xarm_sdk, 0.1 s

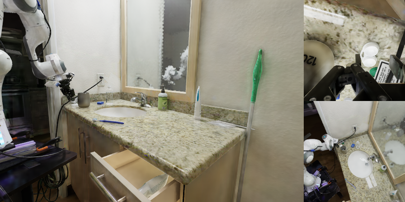R 545 192 52, 34 -4 -94, 13 99 0, 51. Camera -271 -842 240, 91 39 -16, 40 -92 2
arm.set_servo_cartesian([545.2, 192.0, 52.4, 179.8, 20.2, 172.5])
arm.set_gripper_position(491)

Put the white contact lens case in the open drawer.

arm.set_servo_cartesian([556.4, 191.1, 29.4, 179.8, 20.2, 173.7])
